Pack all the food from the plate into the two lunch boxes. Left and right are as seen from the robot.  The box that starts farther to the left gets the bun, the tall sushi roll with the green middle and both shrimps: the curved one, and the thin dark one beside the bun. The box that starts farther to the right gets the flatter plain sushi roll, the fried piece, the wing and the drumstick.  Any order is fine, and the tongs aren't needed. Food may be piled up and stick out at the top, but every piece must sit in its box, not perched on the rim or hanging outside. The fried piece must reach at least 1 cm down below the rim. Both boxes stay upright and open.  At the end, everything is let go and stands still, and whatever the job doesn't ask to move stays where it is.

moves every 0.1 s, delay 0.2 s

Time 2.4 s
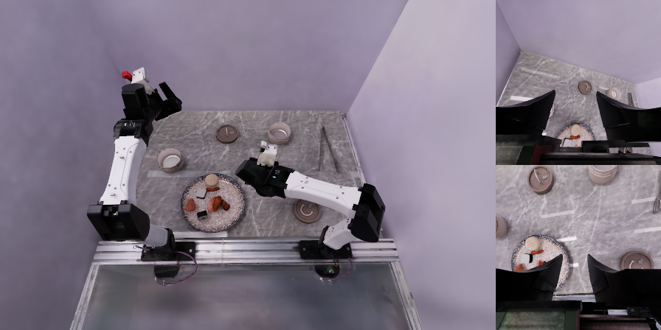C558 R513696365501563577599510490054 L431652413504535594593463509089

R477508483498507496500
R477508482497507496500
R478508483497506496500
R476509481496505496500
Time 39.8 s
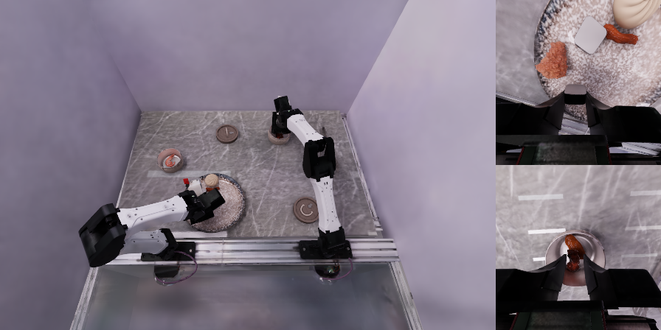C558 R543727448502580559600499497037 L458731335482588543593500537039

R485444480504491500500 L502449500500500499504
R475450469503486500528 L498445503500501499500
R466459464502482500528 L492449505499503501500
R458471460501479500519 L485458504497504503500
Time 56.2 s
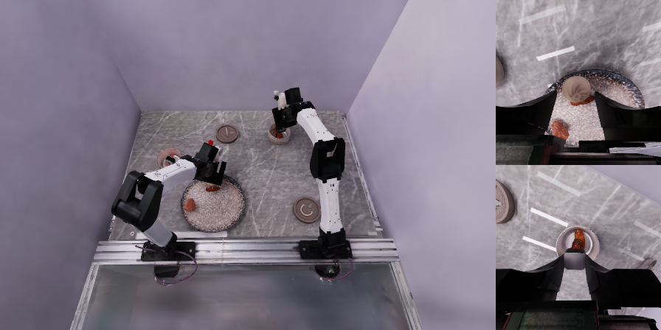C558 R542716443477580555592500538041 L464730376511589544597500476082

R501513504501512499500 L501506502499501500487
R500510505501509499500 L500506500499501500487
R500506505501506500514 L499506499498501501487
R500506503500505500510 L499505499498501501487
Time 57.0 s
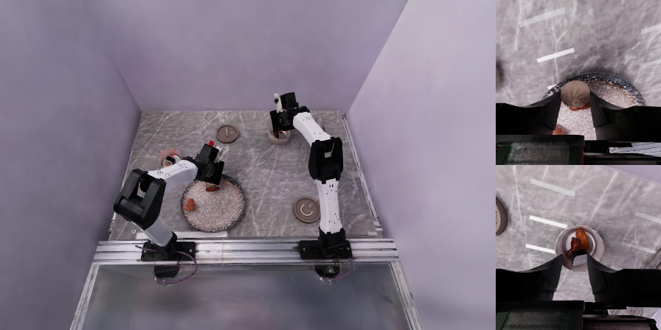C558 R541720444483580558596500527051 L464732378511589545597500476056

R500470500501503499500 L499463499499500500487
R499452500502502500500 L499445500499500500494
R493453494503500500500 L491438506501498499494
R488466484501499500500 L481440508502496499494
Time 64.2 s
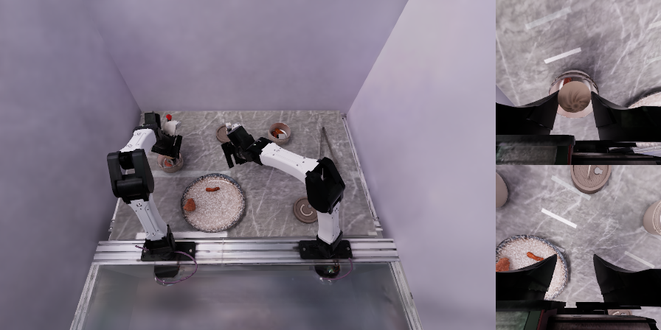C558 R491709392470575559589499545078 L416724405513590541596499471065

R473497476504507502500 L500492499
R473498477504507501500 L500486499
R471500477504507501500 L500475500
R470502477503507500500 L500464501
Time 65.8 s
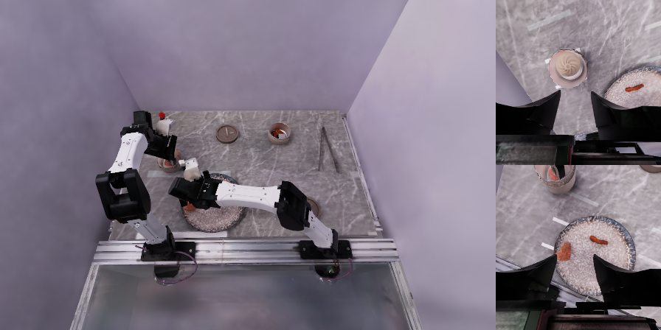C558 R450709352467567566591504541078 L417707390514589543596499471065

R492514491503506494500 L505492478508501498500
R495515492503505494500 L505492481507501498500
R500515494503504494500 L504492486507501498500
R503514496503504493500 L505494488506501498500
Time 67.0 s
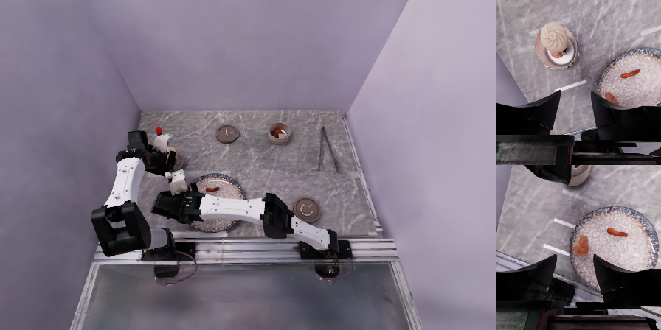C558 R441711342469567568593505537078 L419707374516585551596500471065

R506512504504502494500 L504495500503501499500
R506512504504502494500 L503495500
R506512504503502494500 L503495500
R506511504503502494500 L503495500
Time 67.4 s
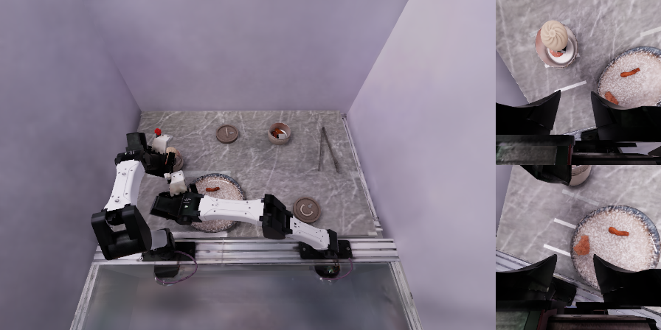C558 R440712342469567568593505537078 L419707373516584551596500471065

R506511503503502495500 L503495501
R505507502502501496500 L502496501
R503502501
hold
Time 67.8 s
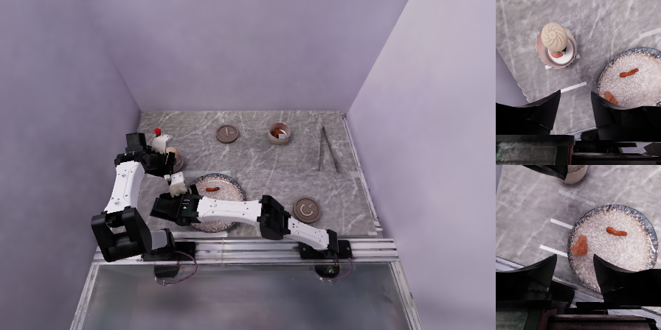C558 R441714342473566570593500536078 L420706373516583553596500471065

hold
hold
hold
hold
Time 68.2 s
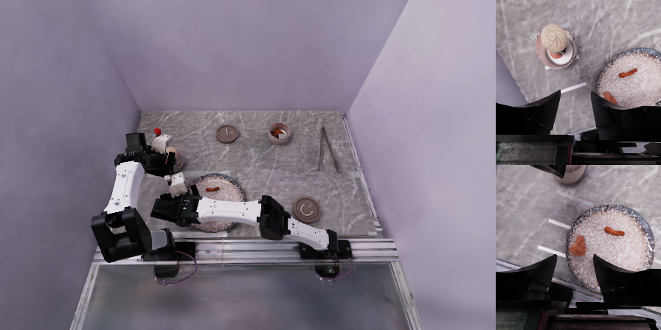C558 R442715343474566571593498536078 L420706373517583553596500470065

R499508505498498500500 L499500510502500499510
R498517510496496499500 L498500520504500499510
R498530512493495498500 L497500527505500498508
R497540511489494497500 L496500530506500498500
R496541509488495497500 L497496524505500498500
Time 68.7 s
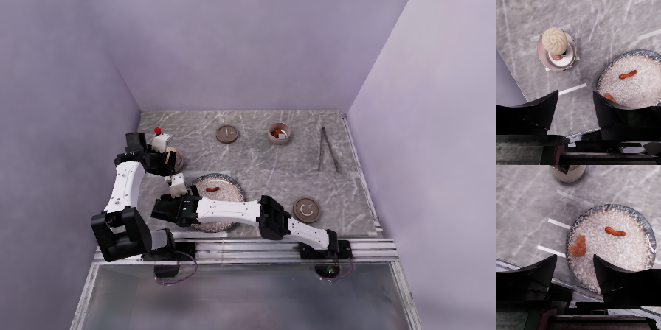C558 R442717343474566570593498537078 L420706375517582555595500470074

R496543504488496497500 L497492518505499499500
R496535497490496498500 L497491513504499500500
R494523495491496500500 L498493510503499500500
R495514495493496501494 L498494508
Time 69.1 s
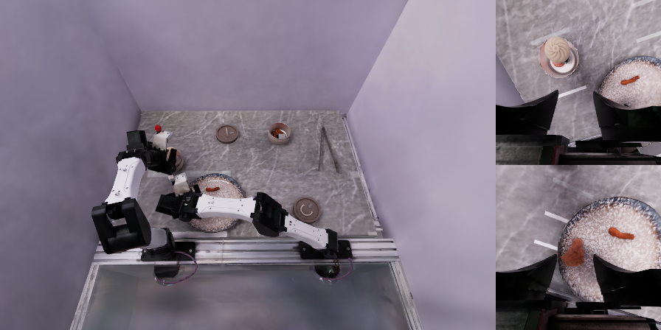C558 R443729347477573565593496538078 L420707380519580557595499469075

R496513496494497500494 L498494507
R496506498495497501487 L498495506
R497503499496497501487 L499498504
R498503499496498501487
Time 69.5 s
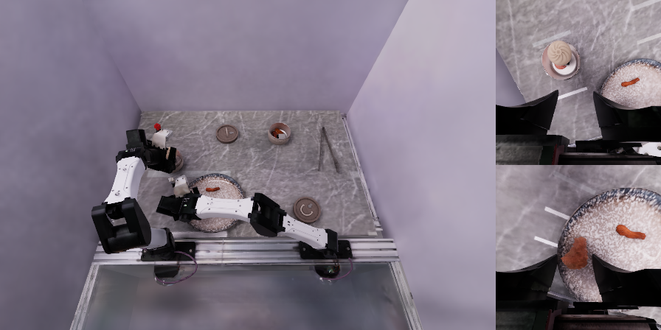C558 R442732345476575562592497539072 L419706381519579558595500469075

R501502500497498500487
R502502501498499499487
R503502502498499499487
R505491503501500499487
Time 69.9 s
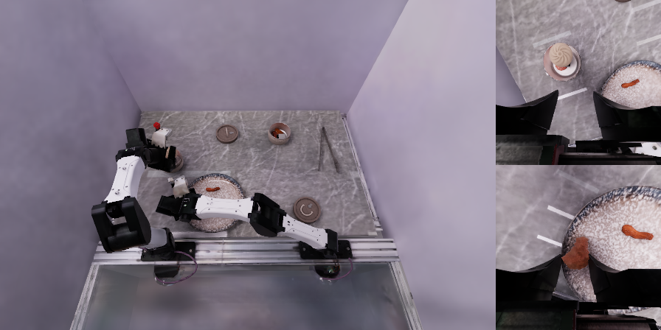C558 R440732344473576559591500541051 L419706382519579558595500470075

R505481504503500499487
R506466503505500500494
R508451503507500501494
R508444503508501502494
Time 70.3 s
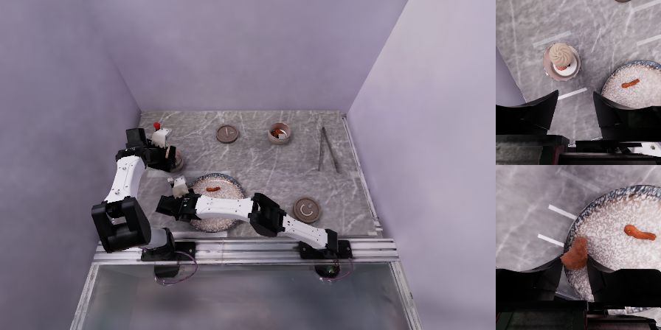C558 R440732344473576559591500541049 L419706382519579558595500470075

R513433507510501505504
R516423512512502507500
R513430511511502508500
R507438511510502509500
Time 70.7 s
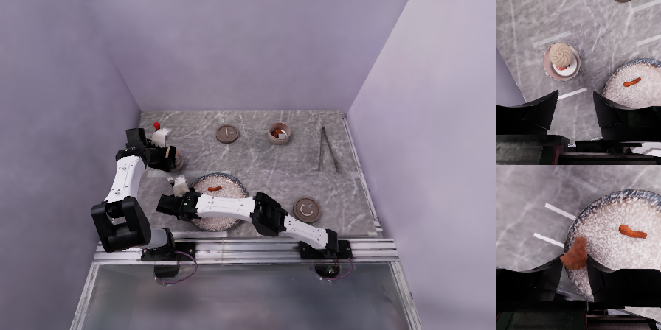C558 R444728344476576560591496542049 L419706382519579558595500470075

R513456518507503507500
R523470524505503504500
R522473525504503505500
R521467529504503508500
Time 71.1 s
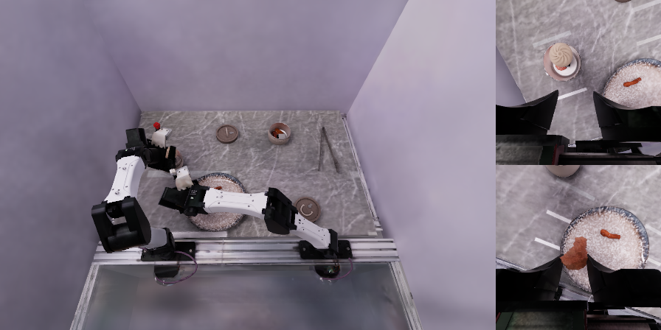C558 R449716348474572564591495542049 L419706382518579558595500470075

R517463529504502511500
R519465527503501511500
R508468519503500511500
R508472520502499510500
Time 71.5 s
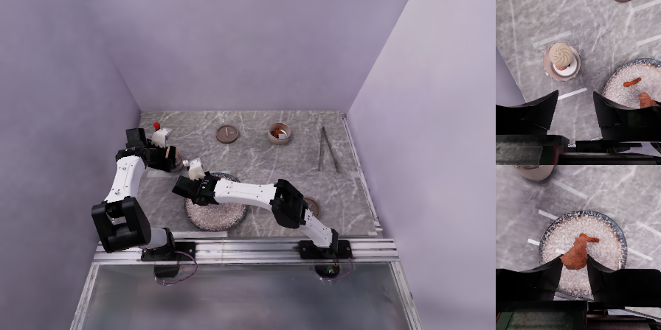C558 R461715358480573566592491538049 L419706382518579558595500470075

R510475520502499509500
R518479524501499508500
R513476521501499509500
R513473525502500510500
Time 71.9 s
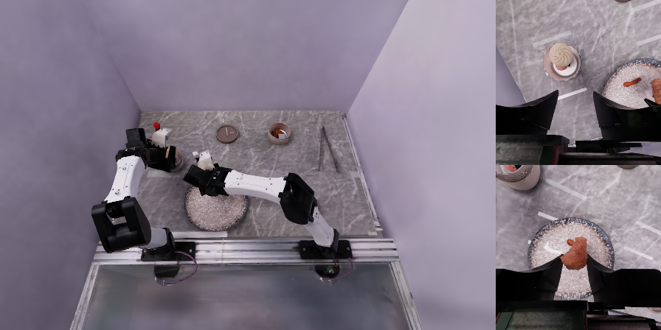C558 R468714365481573566593492536049 L419706382518579558595500470075

R512473524502499510500
R517476525502499509500
R512477521502499509500
R513476523502499509500
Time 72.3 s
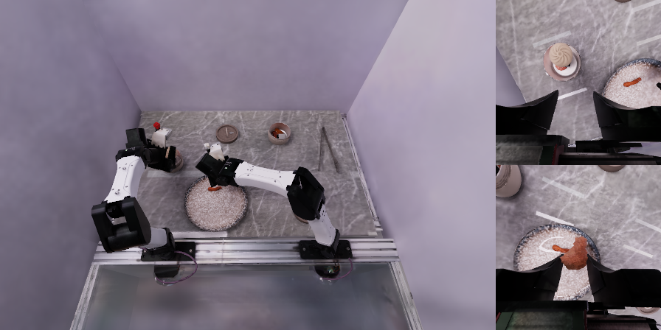C558 R477714374482574564594492535049 L419706382519579558595500470075

R512476524502498509500
R517477527502498508500
R512477523503499508500
R513477524503499508500
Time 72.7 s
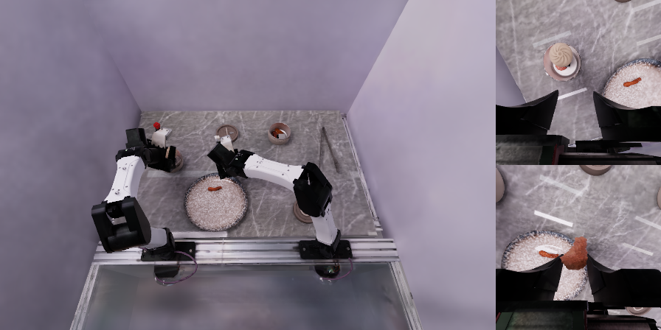C558 R485714382483576563594493533049 L419706382519579558595500470075

R513477523503498508500
R517478526503498508500
R512477522504498508500
R513476525504499507500
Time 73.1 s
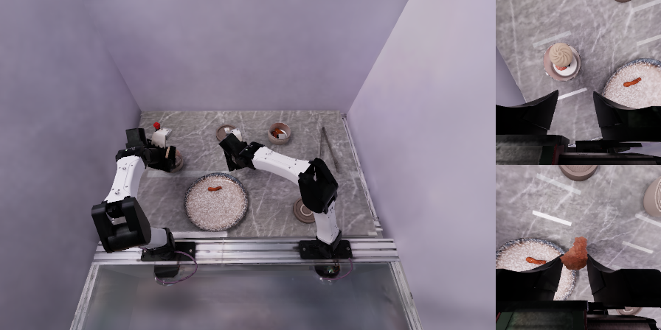C558 R494714390485577561595494531049 L419706382519579558595500470075

R512476526504498507500
R516476529504498507500
R511476526504498507500
R512475529505499507500
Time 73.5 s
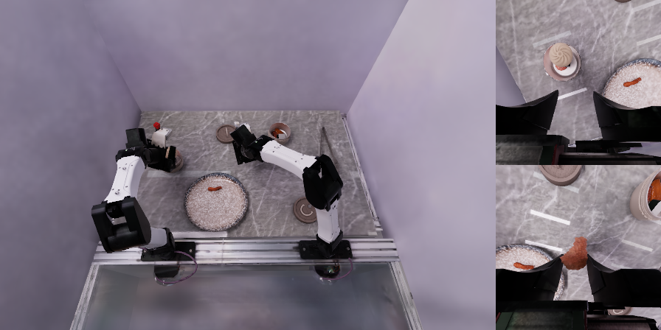C558 R503714398486579560595494530049 L419706382519579558595500470075

R511475529505498507500
R513475534505498507500
R509477529505498507500
R511481530504498506500
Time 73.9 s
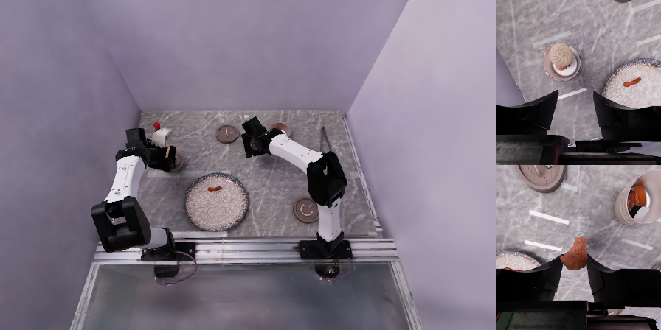C558 R512713406486579559596495529049 L419706382519579558595500470075

R512487529502498504500
R515489533501498504500
R511491528501498503500
R515493527501498503500
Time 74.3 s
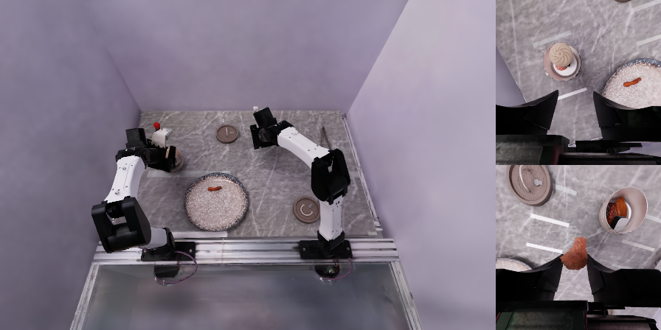C558 R520710415486578560596497527049 L419706382519579558595500470075

R514493527501498503500
R517491532501498503500
R512491528502498503500
R515492528501498503500
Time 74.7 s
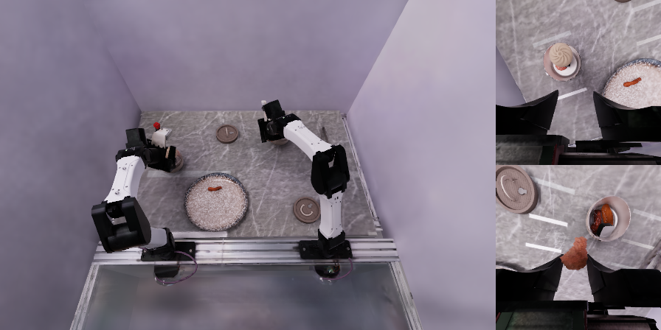C558 R528710424487580559597497526049 L419706382519579558595500470075

R514494526501498503500
R513493528501498503500
R511494524501498503500
R508494519501498503500
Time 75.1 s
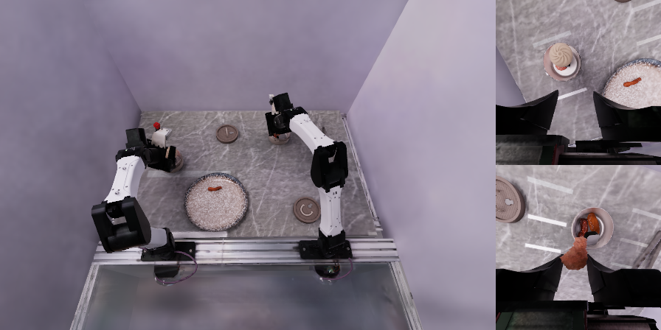C558 R536710432488580558597497524049 L419706382518579558595500470075

R504493516502498503500
R500492515502498503500
R499492515502498503500
R498492514503498503500
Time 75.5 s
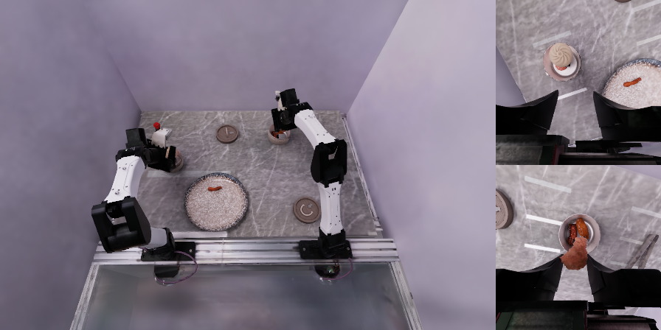C558 R543711438488581557597497523049 L419706382518579558595500470075

R496493509503498503500
R495493508503498503500
R495492510503498503500
R496492512503499503500
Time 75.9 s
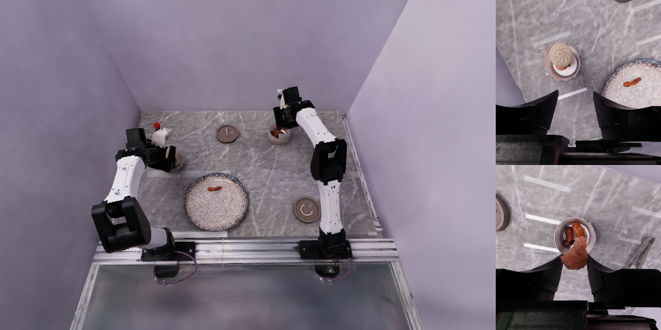C558 R545712440489582556597497524049 L419706382518579558595500470075

R497492513503499503500
R497492511503499503500
R494492508503499503500
R492491507503499503500
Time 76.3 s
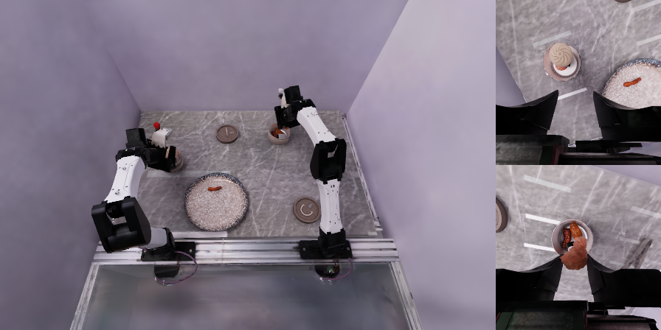C558 R546712442489582556597497524049 L419706382518579558595500470075

R490491506503498503500
R489490507504498503500
R489491506504498503500
R490491506504499503500
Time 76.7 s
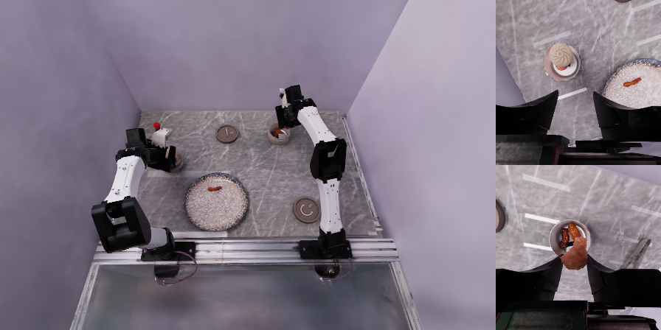C558 R547712442489582556597497523049 L419706382518579558595500470075

R490491506504499503500
R492492506504499503500
R494493506503500502500
R497495505503500502500
